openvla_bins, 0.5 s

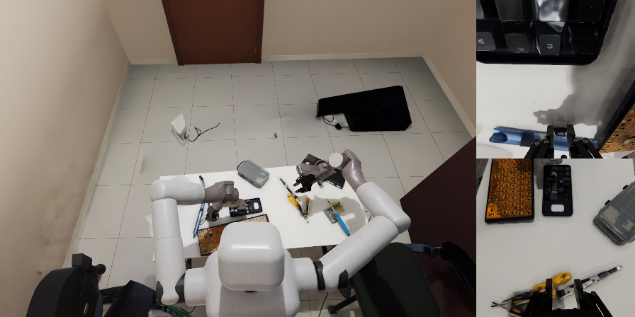R 286 144 1285, -59 52 62, -16 -82 54, 28. L -149 299 1334, -39 58 72, 23 82 -53, 16. Camera 1296, -2 -54 -84

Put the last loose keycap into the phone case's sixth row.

128 128 128 128 128 128 103 127 127 127 128 129 127 111
